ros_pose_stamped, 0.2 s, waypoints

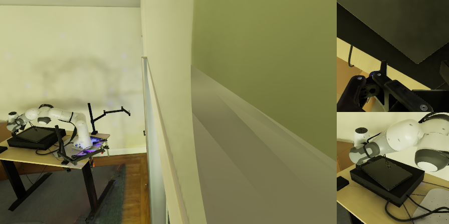R 837 51 37, 39 -16 -90, -36 88 -31, 75. Camera -1207 1595 1154, 14 -90 -41, -99 -15 0
pose: {position: {x: 0.8372, y: 0.0511, z: 0.0372}, orientation: {x: -0.211, y: 0.953, z: -0.124, w: 0.179}}
gripper: {position: 0.0749}

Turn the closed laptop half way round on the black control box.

pose: {position: {x: 0.8351, y: 0.0504, z: 0.0247}, orientation: {x: -0.229, y: 0.948, z: -0.129, w: 0.179}}
gripper: {position: 0.0754}
